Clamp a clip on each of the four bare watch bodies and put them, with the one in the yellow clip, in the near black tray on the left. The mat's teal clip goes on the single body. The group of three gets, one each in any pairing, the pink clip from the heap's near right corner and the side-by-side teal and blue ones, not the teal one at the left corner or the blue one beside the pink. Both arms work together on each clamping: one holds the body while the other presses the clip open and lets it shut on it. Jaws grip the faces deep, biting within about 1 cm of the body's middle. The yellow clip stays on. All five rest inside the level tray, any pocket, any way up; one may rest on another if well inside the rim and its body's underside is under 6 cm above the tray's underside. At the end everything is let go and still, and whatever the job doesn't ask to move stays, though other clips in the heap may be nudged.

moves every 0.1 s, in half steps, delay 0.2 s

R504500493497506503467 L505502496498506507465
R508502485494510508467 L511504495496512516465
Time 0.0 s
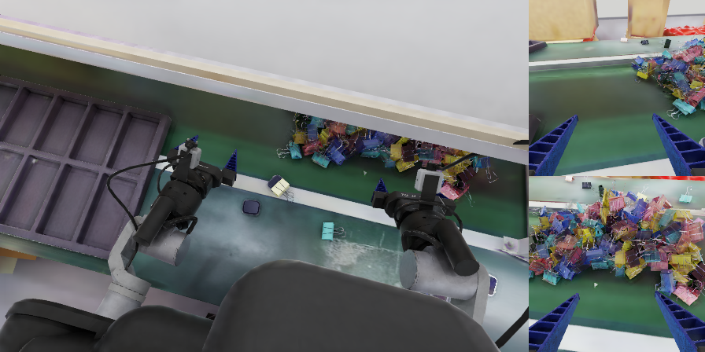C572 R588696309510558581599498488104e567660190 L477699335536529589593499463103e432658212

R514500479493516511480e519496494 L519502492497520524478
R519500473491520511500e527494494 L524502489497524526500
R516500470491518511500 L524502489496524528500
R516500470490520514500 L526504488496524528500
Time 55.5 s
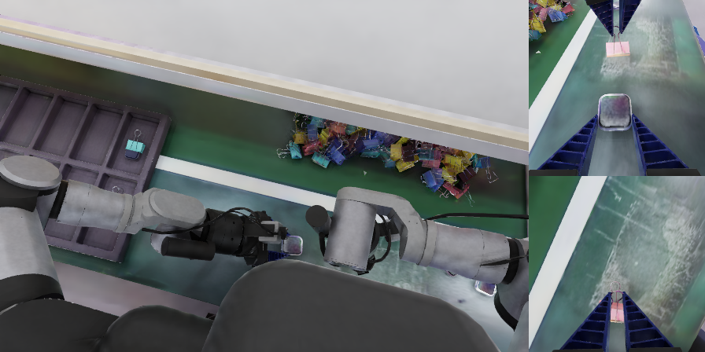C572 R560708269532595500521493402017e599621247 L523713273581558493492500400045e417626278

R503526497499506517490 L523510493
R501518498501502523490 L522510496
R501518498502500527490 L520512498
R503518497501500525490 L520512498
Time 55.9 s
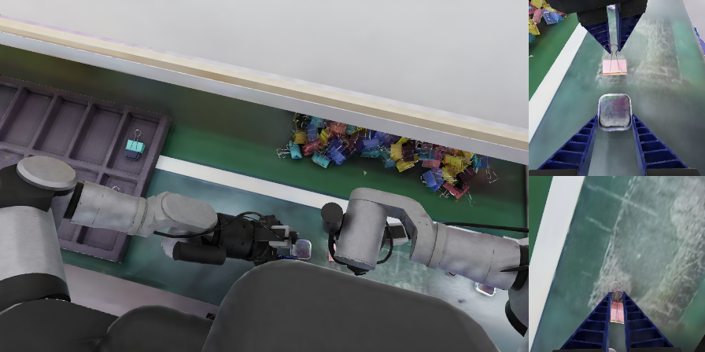C572 R558713269520598499517495402017e603620244 L528715271582557493492499400045e421629279

R503512497500502515490 L512508498
R503512497500502513490 L510506499
R503514497500502515490 L512508498
R503514497500502515490 L514508498
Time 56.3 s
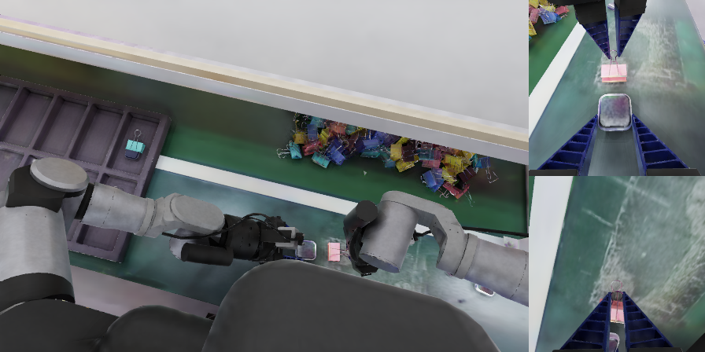C572 R558715269506600500518499402017e609619238 L531716271581558493492499400045e424630279

R505512496500502508490 L508506500
R505512496499502511490 L508504498
R503514497501500516490 L512506498
R505514496500502513490 L510506497
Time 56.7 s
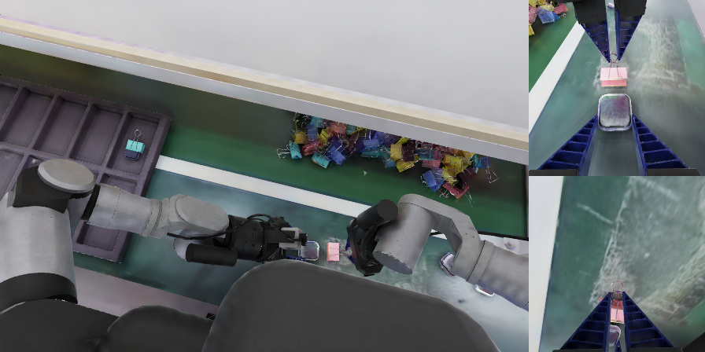C572 R558717269495600501518502402017e613618233 L533718271581558493492500400045e426632279

R505510496 L506502498
R505508496 L502502499
R505508494
R505508494
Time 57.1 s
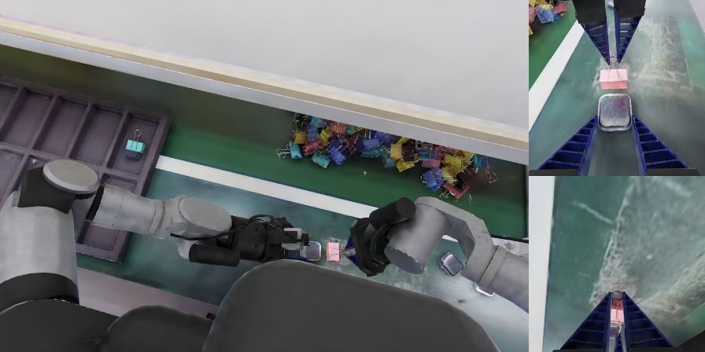C572 R558718269488599501517503402017e615618230 L534718271581558493492500400045e427633279

R505508494 L503500497
R505508494
R505506494
R505506496
R505508494
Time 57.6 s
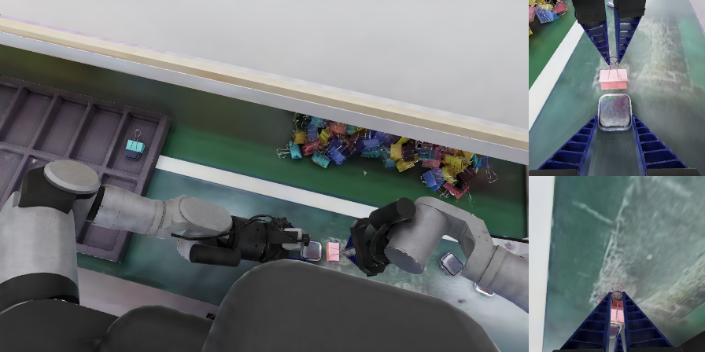C572 R558718269488599501517503402017e615618230 L534719271581558493492499400045e428633279

R505508494 L511498501500496500490
R505506494 L520498502
R505506494 L523498499
R505508494 L521500502502498499490
R505508494 L511502501
R505506494 L509500501
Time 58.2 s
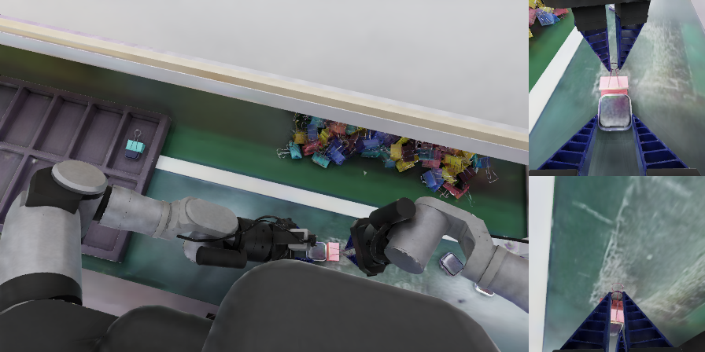C572 R558718269488599501517503402017e615618230 L538718270582557494493499400045e430634279

R505506494 L511500503
R505506494 L513500502
R505506494 L513502500
R505506494 L513502502
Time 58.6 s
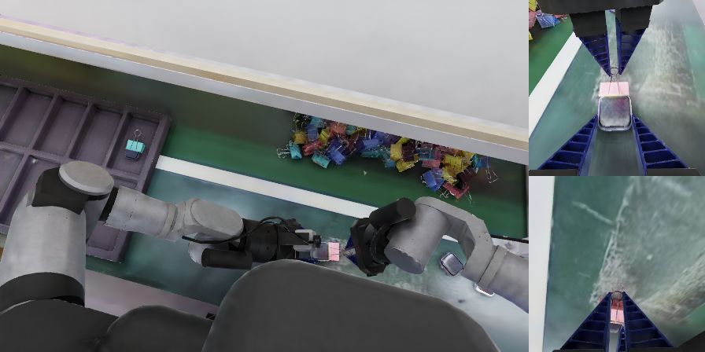C572 R558718269488599501517503402017e615618230 L541718270582557495494500400045e432635279

R505506494 L513500500
R505506494 L505502503
R505506494
R505506494
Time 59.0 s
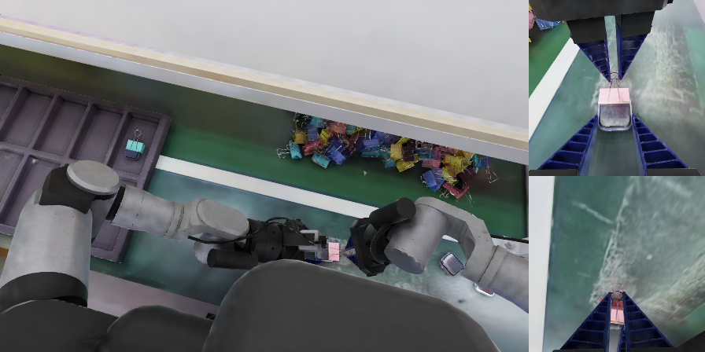C572 R558718269488599501517503402017e614618231 L543718270582557495494500400045e434635280

R505506494
R505506494
R505506494
R505506494
R505506494
R503506495499500490490
R503504495499500484490
R501502496498498480490
R498502494496498478490 L500502500
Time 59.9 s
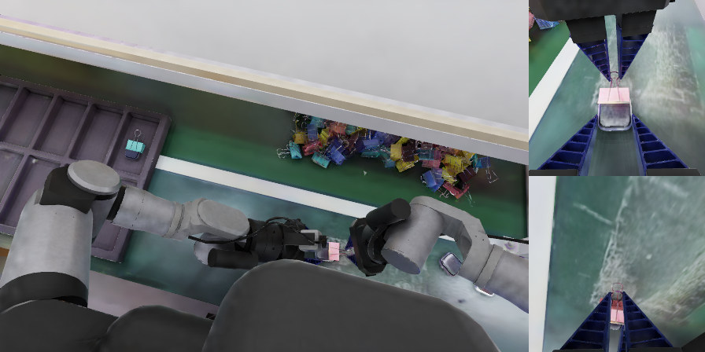C572 R558718269492600501516503401017e613619232 L543718270582557495494500400045e434635280

R498502494497498478490
R496502495498500480490
R496502495497498482517 L500502500
R494502495497498484517
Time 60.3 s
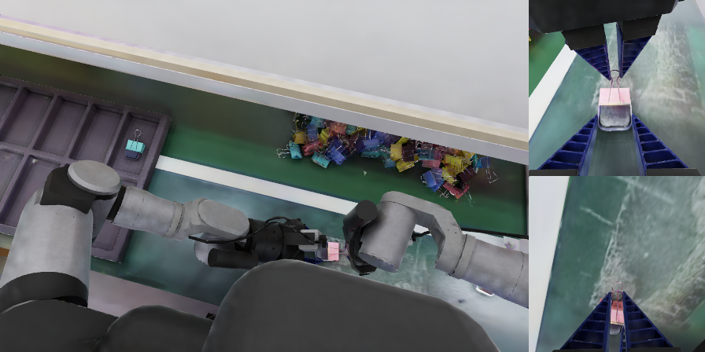C572 R558717269507600500517499401017e608620238 L543719270582557495494500400045e435635280

R494504495500500492514
hold
R499484498 L500498500
R495464497 L498496501
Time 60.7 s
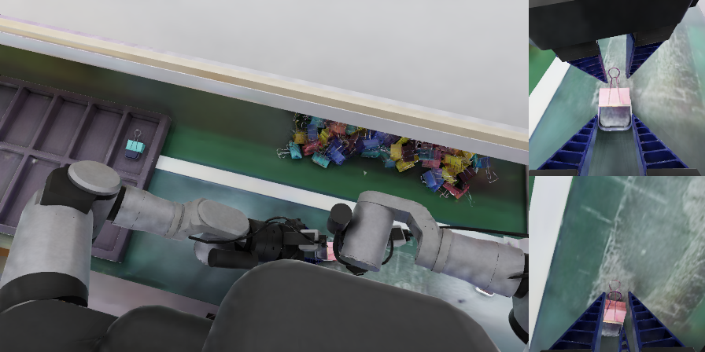C572 R557717269516599499517496401032e604622242 L543719270582557495494500400045e434635280

R513454500 L494490500
R534454500 L488484502
R548468498501506502535e538480466 L478472504
R545482497501510504535e539488457 L468460505
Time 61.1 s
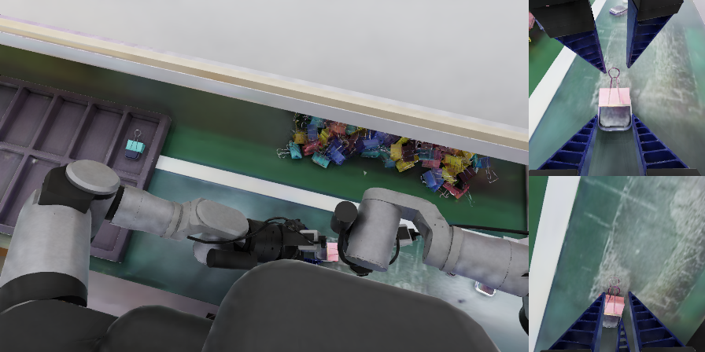C572 R559710268516599499516496401033e607618242 L542718270582557495494500400045e433634280

R549498489502520508521 L455460511501494502490
R548504492505524509500 L448466516499492502490
R551506489505526509500 L444478521498488501490
R547504490505526511500 L442486528498484501490
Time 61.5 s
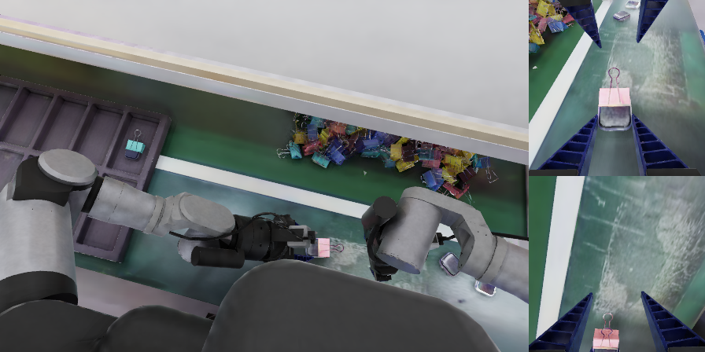C572 R569707268512599499507499400067e615614233 L535710272582558497496500400045e426628281

R551504491503528510500 L440492529498482501490
R551506491503528510500 L440492531500482500490
R554506492505528509500 L438494529499482502490
R553506490505528509500 L438492529499484502490
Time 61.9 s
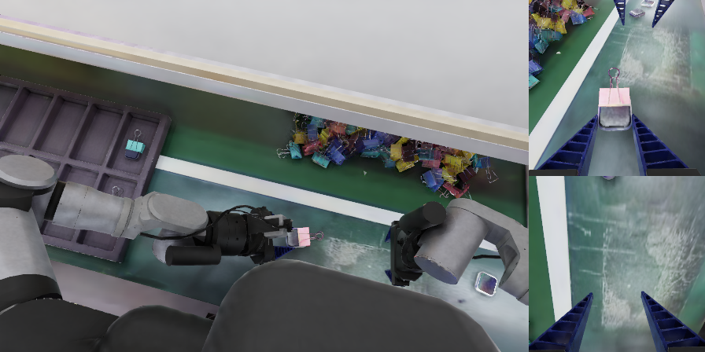C572 R579707266505600501487502401067e622609222 L523708278581558505507499400045e414624277

R554506492505526509500 L440490531500484500490
R554506492505526509500 L440492531498484501490
R554506492504528507500 L440494529498482501490
R554506492504528507500e507488460 L440492531500482500490e459486456
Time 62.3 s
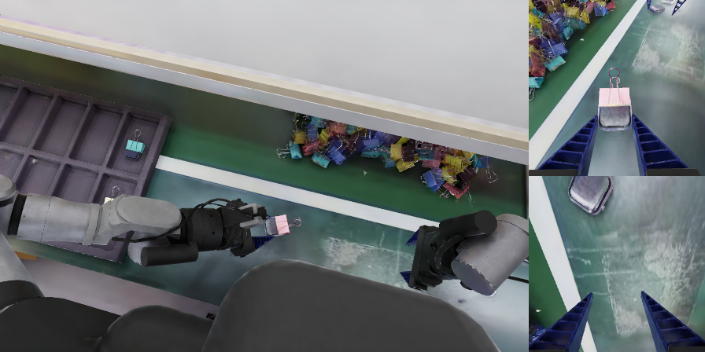C572 R588708265499600504470503405067e625604213 L512706283580559514518499402045e405621270

R554506492505526509500e505488461 L438494529498484501490
R556506491505528509500 L438492531501484502490
R558506491505528509500 L438492531501482502490
R556506491505526509500 L440492529498482501490
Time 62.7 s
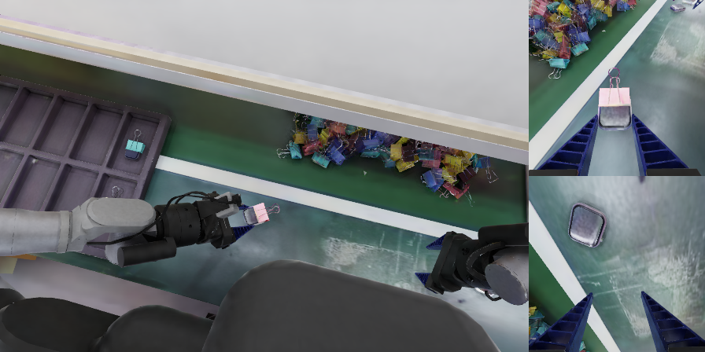C572 R600709263492599509450504414067e627600204 L498705290577559524531498405045e396617261

R558508491504528507500 L438494529499484502490
R554506492502526508500 L440494529501486502490
R536504493501516504500 L462496518500490500490
R532504496502514501500 L467498516498490501490
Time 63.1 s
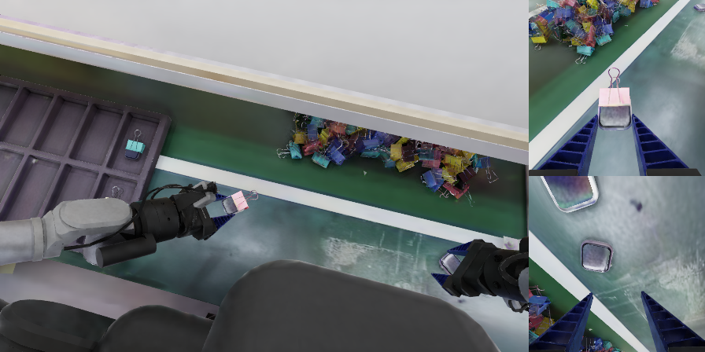C572 R611710262487598514434502425067e627597200 L485703296573560533542498409045e391614254

R528504496504514505500 L468496518501492502490
R532504495501514504500 L465498517501492502490
R526504496501512502500 L472498513500494500490
R514502498501506502500 L483498507
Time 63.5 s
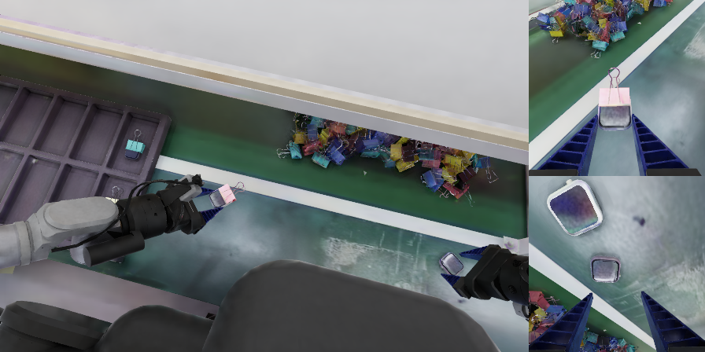C572 R617710261486597518426501433067e627596198 L479703300570560537548498412045e389612250

R511502497501504502500 L486498508501496502490
R511502497501506502500 L486498508
R513502496500506500500 L486498508500496500490
R514502498502504499500 L485498507498496501490
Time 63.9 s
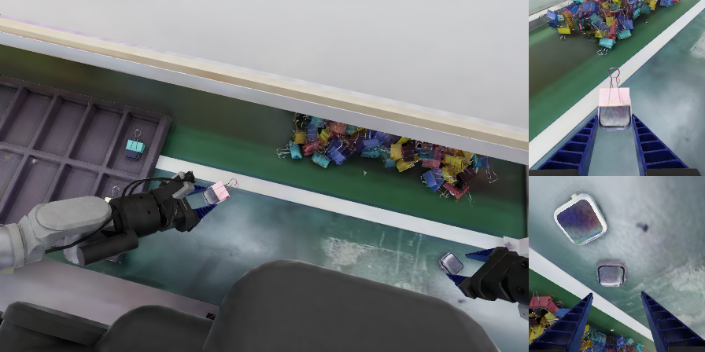C572 R620710261485597519423500436067e627596197 L475702301569561539551498414045e388611248

R512502498502506501500 L485498507498496501490
R511502497501506502500 L487498506500496500490
R510502497 L491500505
R506502498
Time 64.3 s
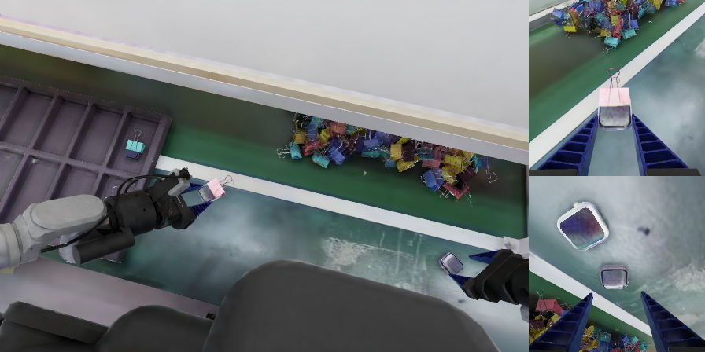C572 R621711260484597520421500439067e627596196 L473702303568561540552498415045e387610247

hold
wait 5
R499508502 L483500507500496500490
R497514503 L467500516500490500490
R495520506 L449502524499486502490
